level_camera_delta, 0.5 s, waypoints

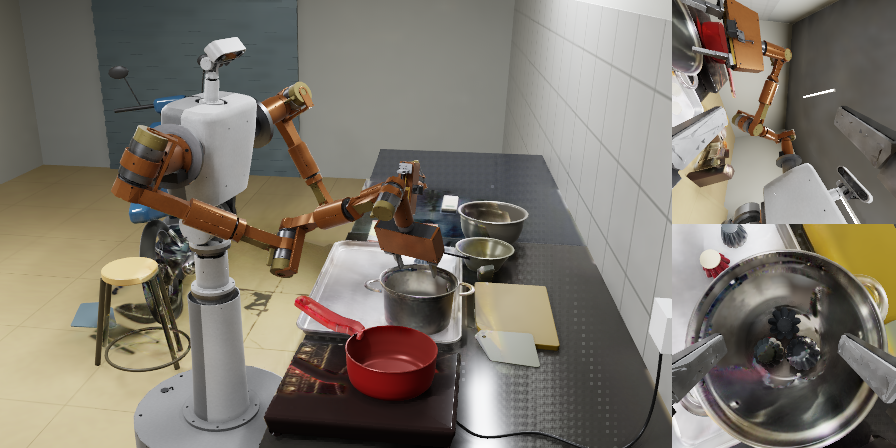R 204 694 1574, 26 88 39, 83 0 -55, 84. L 178 569 1849, -32 -27 -91, 9 -96 26, 84. Camera 848, 0 34 94, 100 0 0

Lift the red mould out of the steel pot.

R523588533496495500500 L500500500
